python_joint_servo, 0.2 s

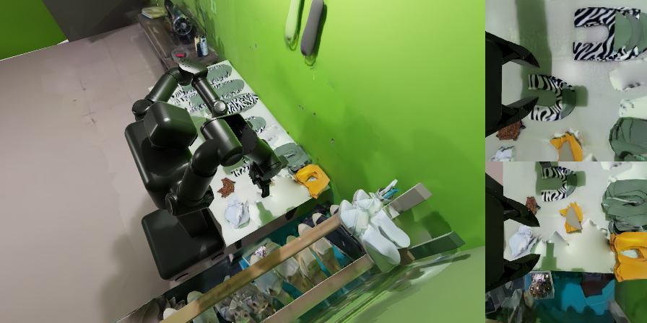R joints 20 -176 -3 -128 179 28 -3, 323 -220 139, 1 0 -100, 0 -100 0, 66. L joints 83 138 68 -124 168 6 73, 325 81 53, 0 0 -100, 1 -100 0, 69. Camera 16 -601 1225, 25 44 -86, 87 -49 0
right.servo_j([0.342, -3.079, -0.057, -2.231, 3.129, 0.497, -0.058])
right.gripper.move(0.066)
left.servo_j([1.441, 2.416, 1.188, -2.167, 2.936, 0.103, 1.274])
left.gripper.move(0.069)

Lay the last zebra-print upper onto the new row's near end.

right.servo_j([0.345, -3.083, -0.055, -2.227, 3.129, 0.499, -0.055])
right.gripper.move(0.067)
left.servo_j([1.441, 2.416, 1.188, -2.168, 2.936, 0.103, 1.275])
